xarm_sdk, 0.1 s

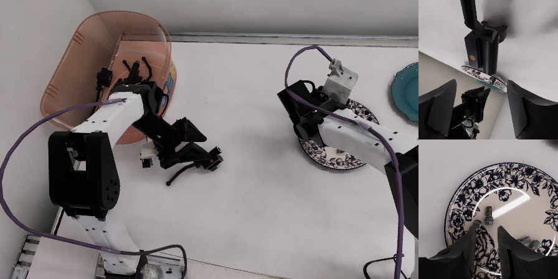R 430 -147 77, 65 -45 -61, -55 -83 2, 25. L 331 177 90, -21 -53 -82, 87 29 -41, 64. Camera 2 3 876, 40 18 -90, 7 -98 -16
right.set_servo_cartesian([429.5, -146.7, 77.0, 177.8, -52.1, -31.9])
right.set_gripper_position(243)
left.set_servo_cartesian([330.8, 177.4, 89.9, -153.6, 23.4, 119.4])
left.set_gripper_position(621)

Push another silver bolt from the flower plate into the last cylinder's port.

right.set_servo_cartesian([428.1, -146.3, 74.8, 178.1, -52.0, -32.2])
right.set_gripper_position(244)
left.set_servo_cartesian([330.9, 177.6, 90.0, -153.6, 23.4, 119.4])
left.set_gripper_position(628)
